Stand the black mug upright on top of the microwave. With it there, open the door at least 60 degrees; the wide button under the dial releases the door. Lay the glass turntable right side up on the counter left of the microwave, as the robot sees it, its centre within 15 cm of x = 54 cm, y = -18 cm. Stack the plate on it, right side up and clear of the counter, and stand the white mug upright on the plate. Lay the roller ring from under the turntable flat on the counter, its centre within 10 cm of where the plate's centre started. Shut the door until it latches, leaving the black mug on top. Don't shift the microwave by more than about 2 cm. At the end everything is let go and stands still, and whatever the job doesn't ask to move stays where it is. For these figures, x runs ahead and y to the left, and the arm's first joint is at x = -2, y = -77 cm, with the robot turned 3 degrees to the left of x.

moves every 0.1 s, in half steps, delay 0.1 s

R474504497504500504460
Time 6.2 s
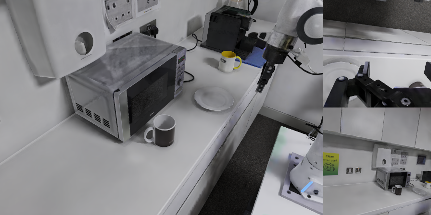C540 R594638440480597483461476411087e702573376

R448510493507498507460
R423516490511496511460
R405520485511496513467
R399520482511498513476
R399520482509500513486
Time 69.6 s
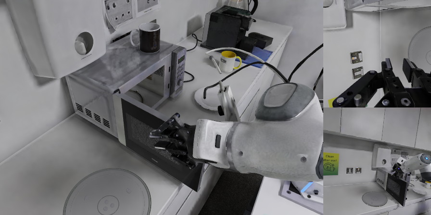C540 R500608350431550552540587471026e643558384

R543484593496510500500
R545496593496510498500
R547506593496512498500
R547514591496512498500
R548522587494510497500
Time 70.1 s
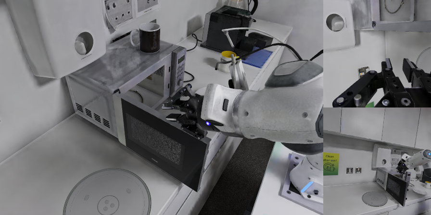C540 R507601367435549559537587468026e658558379

R548526585494510497500
R548528585494510497500
R548528585494510497500
R546528583494510497500
R546532583494510497500
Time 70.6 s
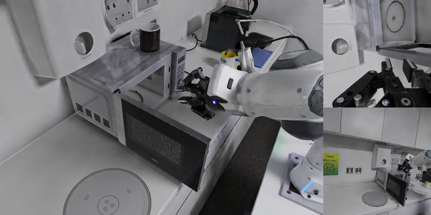C540 R515600384441548565533587465026e668559376

R546536581492510497500
R546542579492510497500
R547546577492512497500
R547552575494512497500
R547558573494512497500
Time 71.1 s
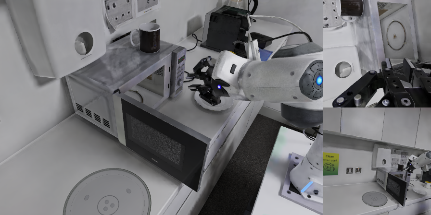C540 R524602401448549570529587461026e675561375

R545564571494512497500
R545568571492512499500
R543572569492512501500
R544576567494514501500
R544580565494514503500
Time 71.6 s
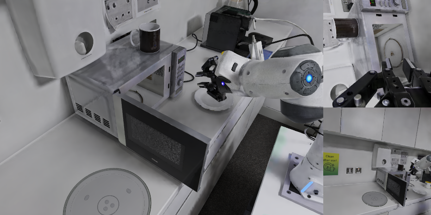C540 R534610416456551574528586457026e680563374

R542584562496514504500
R540586558496514504500
R538588558498514504500
R537590554498514504500
R537592552498514504500
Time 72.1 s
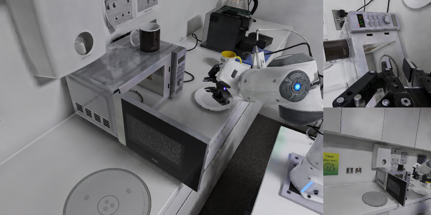C540 R542622425463552577524585454026e682564372

R537594550498514504500
R535594548498514504500
R536594546500514504500
R536596544500512502500
R536598544498512502500
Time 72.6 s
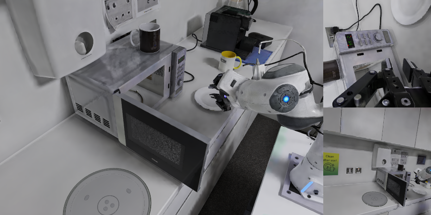C540 R550635434471552580519585452026e681564370

R534600544498514502500
R534600544496514502500
R532602543496514502500
R532604543494514501500
R532606541494514501500
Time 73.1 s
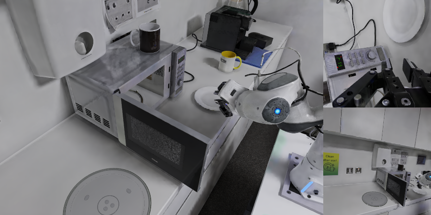C540 R558648443478551583514586451026e676564368

R532608541494512501500
R530608539494512501500
R520586526492510501500
R518582520492508501500
R514576518492508501500
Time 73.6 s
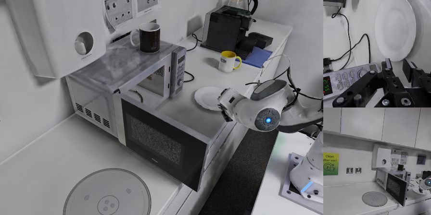C540 R565662452486550585510587451026e666561369

R516574518492508503500e442484536
R515566512492506501500e450486535
R513562509492506501500
R513556509492506501500
R515552512494506501500
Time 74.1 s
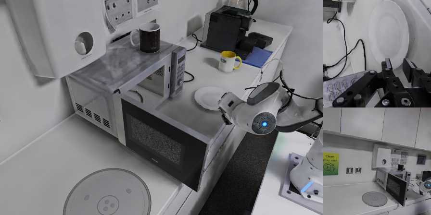C540 R567668455487551585508586450026e661560372

R515548512494506501500
R513546509494506499500
R513546507494506499500
R513544507494506499500
R512540505496506502500
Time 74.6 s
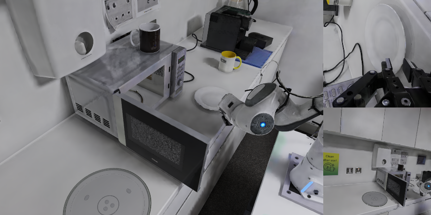C540 R569672457489551585507586449026e658559375

R508536503496504502500
R506532499
R504528498
R504526496
R504526496
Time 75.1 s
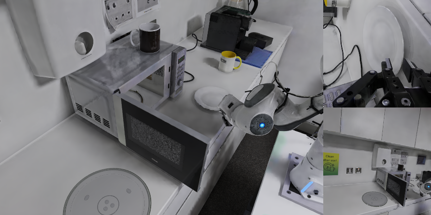C540 R569674458490552585506586449026e656558376

R504524498
R502518498
R500510500
hold
R496498500
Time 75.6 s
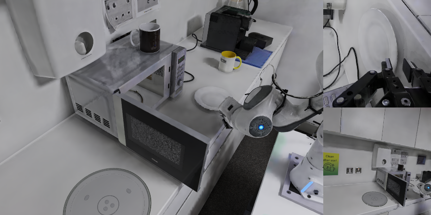C540 R570677457491553584506585447026e654558377

R494494499
R494494499
R496496500
R498496500
hold
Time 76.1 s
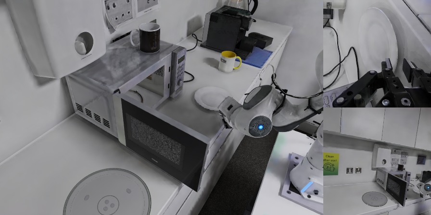C540 R570677457490553584505585447026e653558378

hold
R500508502
R500516504
R501526506
R501534508
R501538510
R499538512
R498532518
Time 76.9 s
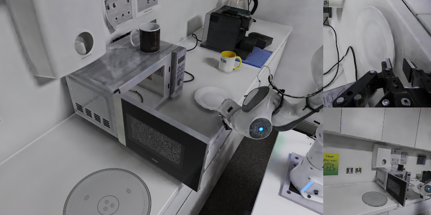C540 R570681459489553584506585447026e650558381

R496526522
R495520528
R495514530
R498512522
R500512520
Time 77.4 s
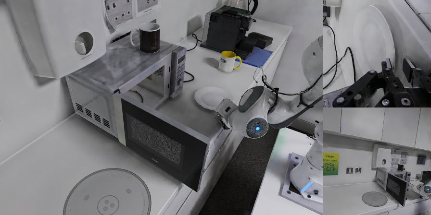C540 R569683462489553584506585448026e646557386

R502512520
R504512522
R504506524
R503502526
R502502520
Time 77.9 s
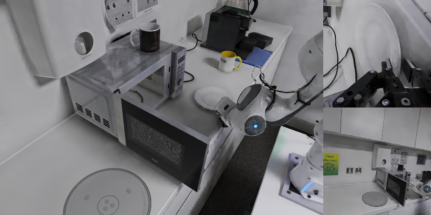C540 R569683466489552585506585448025e645557388

R503504514
R501506506
R502506504
R502506504
R504506504
R502506504
R502506502
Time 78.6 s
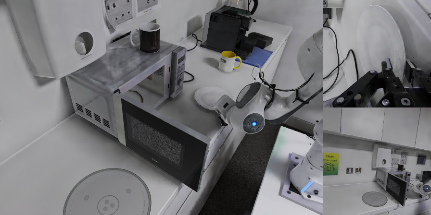C540 R569682468490552585505585448025e644557389

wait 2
R500502496
R500502496
R500502496
R500502496
hold
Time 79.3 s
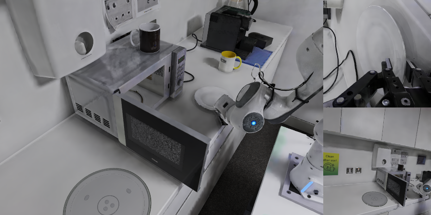C540 R569683468490553584505585447025e644557390

hold
hold
R500502498500502500474
R500502498500502500474
R500500498500502500477
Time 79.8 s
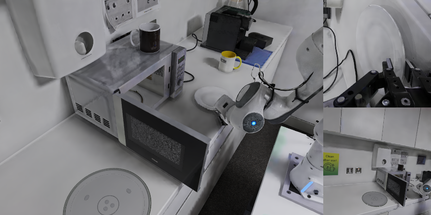C540 R569683468490553584506585447018e644557390

R502494502502502500486
R502492504502502500490
R502492504502502500490
R504474500502502500490
R508456499
R513430489
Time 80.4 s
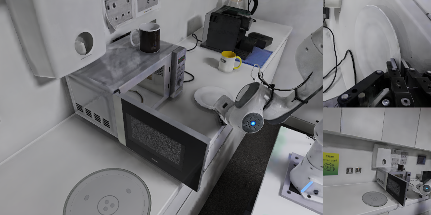C540 R569683468491553584506584447010e645557390

R516412479502496500491
R510404463502490502491
R507402448504486502493
R502406438506484503494
R498404438508482505494
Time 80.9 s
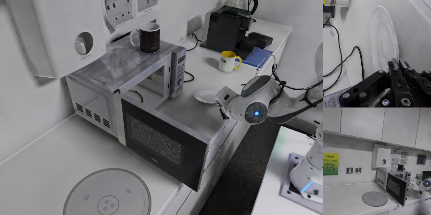C540 R567671463490555583507583445006e655558377

R494404437508480505494
R492406439510480505494
R492406439510480505494
R490408439510480505494e613540471
R492410441508482503494e608538485
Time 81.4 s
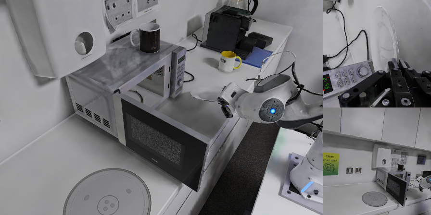C540 R562656449478554581512584447006e673563368

R494410443510482503494
R495410445510484501494
R493410445510484501494
R491408447510486503494
R487406446510486503494
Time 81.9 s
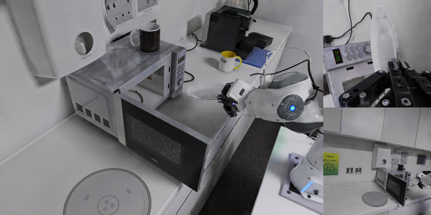C540 R558645437469553579517585450006e686567368

R485404446510486503494
R483404444508486503494
R483406444508486503494
R481406444508486501494
R479410444508484501494e530508525
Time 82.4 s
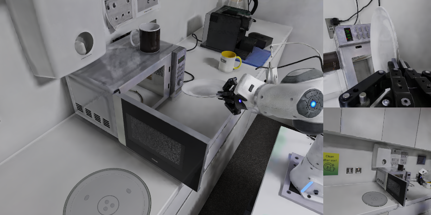C540 R554631425459551576521586453006e695570371

R476412441508484501494e522504524
R472418439508484503494
R470422439506486501494
R466426436506486501494
R460430434506486501494
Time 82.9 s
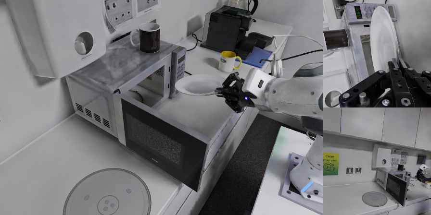C540 R547618412449549571525587458006e697570375

R453438431508486501494
R449444429508486501494
R443452428508484499494
R439454426506484499494
R433458425506484499494
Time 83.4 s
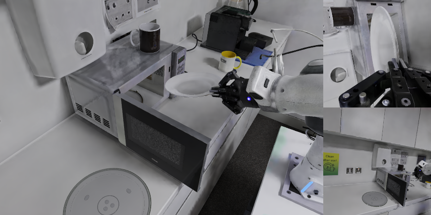C540 R540610400442547566528588463006e695568376

R429462425506484501494
R425466424506482501494
R421470426508482503494
R417472429508482503494
R410474431508482505494
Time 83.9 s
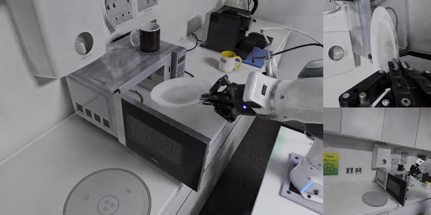C540 R530607385435547560533588466006e686564377

R406476432508482505494
R404478432507482507494
R404480430505482509494
R404482430503482508494
R407486428503482508494
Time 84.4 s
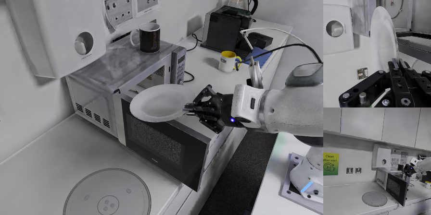C540 R516606371428545553537589474006e672560377

R407490428501484508494
R407498428501484508494
R406506430499484508494
R410516435499484508494
R412524437499486506494
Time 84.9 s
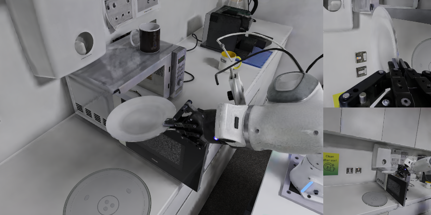C540 R503609358423544546539590479006e657558380

R417534442497486506494
R423540446497490506494
R428548453498492504494
R434552457496494504494
R439558462496494504494
